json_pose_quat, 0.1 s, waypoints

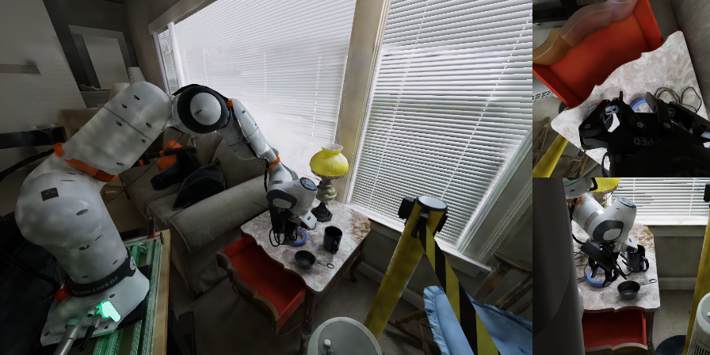R 586 117 96, -10 28 -96, 26 93 24, 55. Camera 254 -460 744, 35 82 -45, 92 -39 0
{"arm": {"position": [0.586, 0.117, 0.096], "rotation": [0.068, -0.126, -0.981, -0.133], "gripper": 0.055}}

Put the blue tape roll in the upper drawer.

{"arm": {"position": [0.608, 0.105, 0.084], "rotation": [0.069, -0.060, -0.992, -0.083]}}
